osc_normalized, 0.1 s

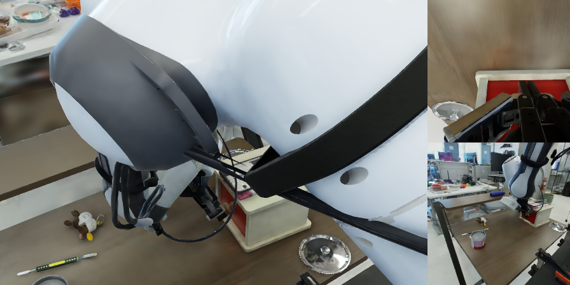R 584 -90 57, -8 -46 -89, 99 -11 -3, 6. Camera 23 259 732, 68 -41 -60, -51 -86 0

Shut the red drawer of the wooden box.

[-0.001, 0.002, 0.000, 0.000, 0.000, 0.000, 0.87]
